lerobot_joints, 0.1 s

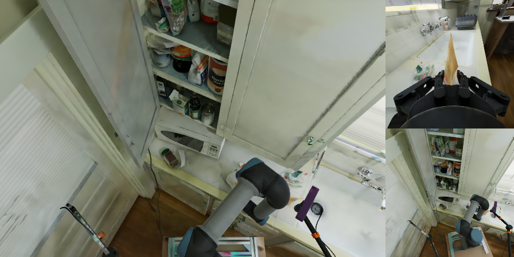R joints -222 1 95 -229 -134 43, 407 -418 126, -10 -85 -52, -98 18 -9, 36. Camera 50 111 1729, 45 0 -89, 0 -100 0
{"j1.pos": -222.1, "j2.pos": 0.6, "j3.pos": 94.7, "j4.pos": -228.6, "j5.pos": -134.4, "j6.pos": 42.6, "grip.pos": 42}

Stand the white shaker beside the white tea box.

{"j1.pos": -214.7, "j2.pos": -5.4, "j3.pos": 103.3, "j4.pos": -228.8, "j5.pos": -137.2, "j6.pos": 44.7, "grip.pos": 89}
